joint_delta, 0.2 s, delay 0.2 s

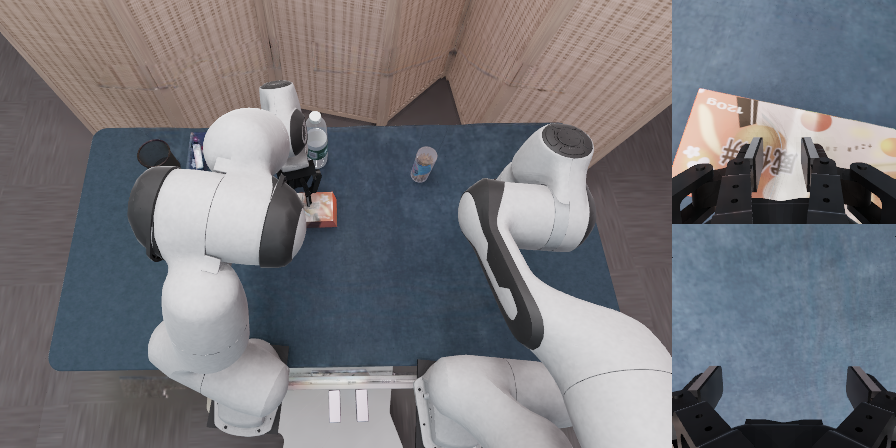R joints 0 -41 0 -155 0 112 46, 319 -247 290, -4 -1 -100, -100 1 4, 85. L joints -19 19 15 -126 -18 117 122, 431 173 87, -44 -16 -88, -35 94 0, 28. Camera -8 54 1109, 35 2 -94, 9 -100 1

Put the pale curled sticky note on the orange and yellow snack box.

L512482508563520420488543
